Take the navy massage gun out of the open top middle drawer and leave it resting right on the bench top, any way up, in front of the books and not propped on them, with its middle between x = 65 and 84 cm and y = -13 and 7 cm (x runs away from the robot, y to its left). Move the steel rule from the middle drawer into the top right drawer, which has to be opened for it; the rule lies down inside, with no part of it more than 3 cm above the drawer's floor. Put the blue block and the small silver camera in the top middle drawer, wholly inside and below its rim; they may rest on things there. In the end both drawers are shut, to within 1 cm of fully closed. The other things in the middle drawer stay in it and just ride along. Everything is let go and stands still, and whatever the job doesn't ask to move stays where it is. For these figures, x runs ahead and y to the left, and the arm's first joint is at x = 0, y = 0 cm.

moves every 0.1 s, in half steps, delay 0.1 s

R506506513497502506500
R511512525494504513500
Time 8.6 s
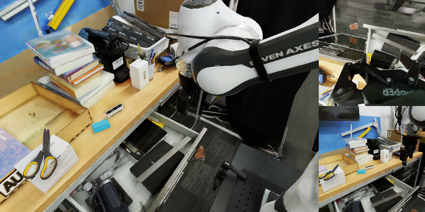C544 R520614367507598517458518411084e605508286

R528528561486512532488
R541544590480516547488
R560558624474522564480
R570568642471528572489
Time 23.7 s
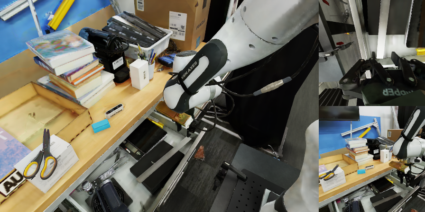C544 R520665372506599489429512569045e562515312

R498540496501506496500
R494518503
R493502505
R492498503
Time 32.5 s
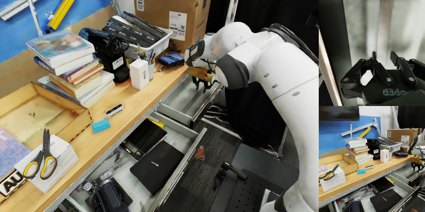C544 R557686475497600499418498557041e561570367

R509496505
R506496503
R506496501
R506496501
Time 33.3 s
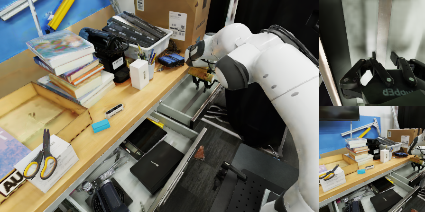C544 R557686477498600500418498557042e562571367

R504496498
R503496496
R501496496
R501496496
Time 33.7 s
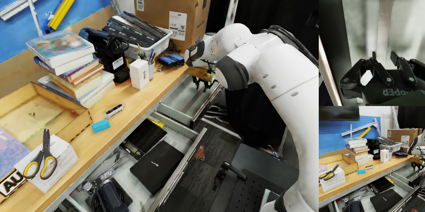C544 R558686477499600500418499557042e562571367

R501496496
R500496496
R500496496
R500496496
R498496498
R498496498
R498496498
R498496498
R498482498
R498466498
R498424498
R498384498
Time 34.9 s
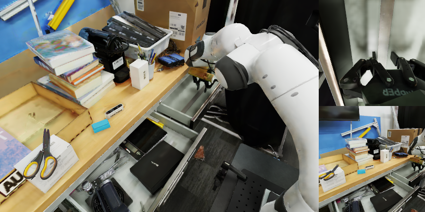C544 R558685476500600499418501557042e561570367

R498362484500494504500
R498356466501488506500
R500392417499466506510
R500428371499444506510
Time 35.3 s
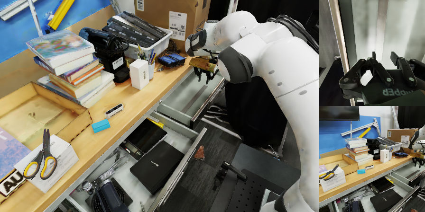C544 R559669477502600501416501554043e561561364

R499458329499424506517
R497472303503412506509
R495474285503404508517
R494470275503400508508
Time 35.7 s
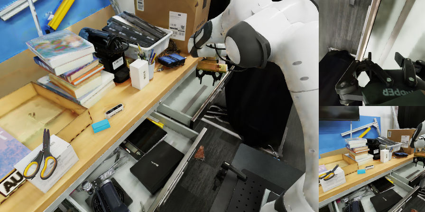C544 R560665456503600500402503517063e562541352

R494466275503400510516
R495460281505400509508
R493474313505402511513
R490486344505404511505
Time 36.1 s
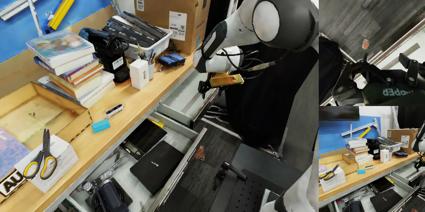C544 R561664431503600498403502475079e566526340

R488516401507408511505
R487540447507412509500
R488548485509424507500
R487550510507438507500
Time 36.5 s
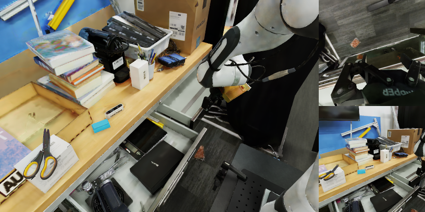C544 R559670413500600498427499432084e571520334

R483540524507456507500
R478528533507470507500
R471514542507482507500
R465504545509488507500
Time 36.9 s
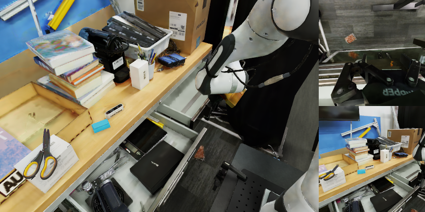C544 R557676413500600497441498419084e570523338

R464498547509494507500
R463496545507496507500
R458494548507498507500
R452494550507498507500
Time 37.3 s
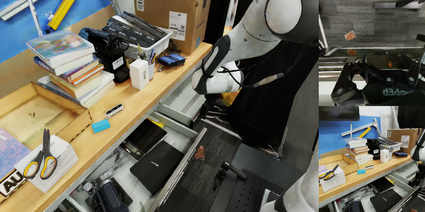C544 R553676416500600499443499418084e569525340

R437494558510500513500
R423496564515502520500
R405494576520502530500
R394492586524500533500
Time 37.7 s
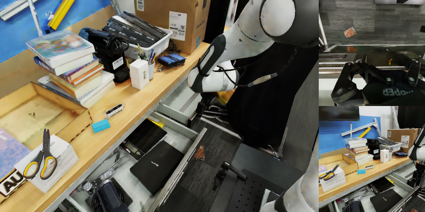C544 R547677421495600501443498418084e568527342

R392490590527500535500
R395490592529500535500
R397488592529502535500
R399488591529502535500
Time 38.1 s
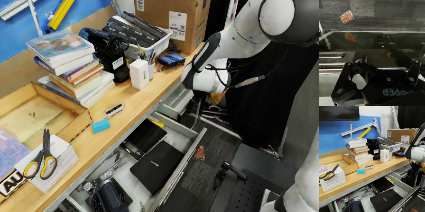C544 R534677429480597511444498417084e571531348

R401488591527502535500
R405488591527502535500
R418486585524502529500
R433486577519502522500
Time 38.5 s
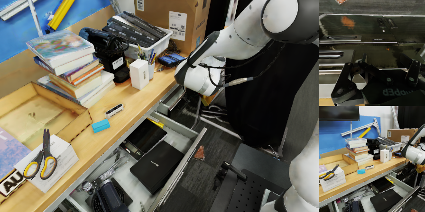C544 R521677437466592520444497417084e575536354

R448486567516502514500
R457486560513504510500
R464486553513504506500
R468484548511502505500
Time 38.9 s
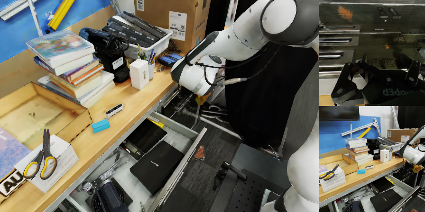C544 R515677441461590522444496417084e577541358

R477484543510502503500
R483484538510502503500
R488484534508504503500
R492484531508504501500
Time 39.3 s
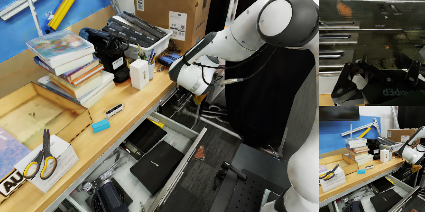C544 R513678443460589522445496417084e576542359

R494484529508504501500
R494484529508504501500
R493484527508504501500
R495488521506502501500
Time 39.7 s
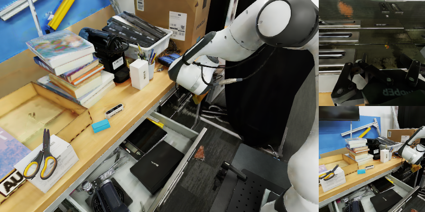C544 R513677444461589524444497417085e575542359

R496490517
R494490515
R494492513
R494492513
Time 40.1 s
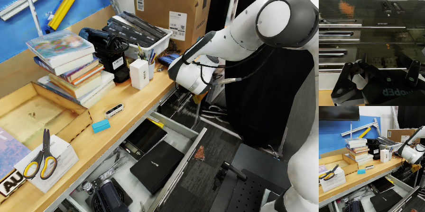C544 R513677445461589525444498417085e575542359

R494492513
R493492511
R493492511
R491492511
R491492511
R491492511
R491492511
R491492511
R491492511
R502488502
R513482494
R531464472
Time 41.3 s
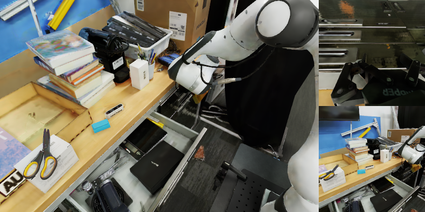C544 R513676446461588526444499417085e576542359

R548446450500504502500
R537408429496510499500
R527378410491514493500
R508352390486520488500
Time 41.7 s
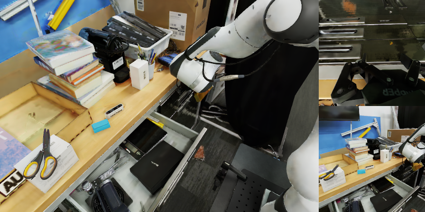C544 R515667446461587530439500421085e576536353

R492338372484524486500
R472346354482528484500
R466368341480530486500
R485420367483524490500
